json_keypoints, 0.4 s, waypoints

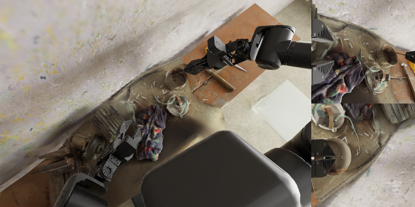R 410 -292 125, 34 57 -74, 87 -50 1, 4. L 292 55 137, 52 -53 -67, -85 -34 -40, 39. Camera 145 28 839, 26 -14 -95, -48 -88 0
{"right": {"points": [369.3, -360.7, 213.9, 400.0, -285.7, 124.6, 420.7, -297.7, 124.8]}, "left": {"points": [229.6, 117.8, 217.8, 266.5, 44.8, 125.1, 317.3, 64.9, 148.7]}}

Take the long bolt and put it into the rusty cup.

{"right": {"points": [368.3, -361.3, 185.6, 400.3, -287.5, 96.0, 417.6, -297.5, 96.2]}, "left": {"points": [197.1, 115.0, 204.9, 260.3, 59.8, 114.0, 302.8, 78.8, 151.9]}}
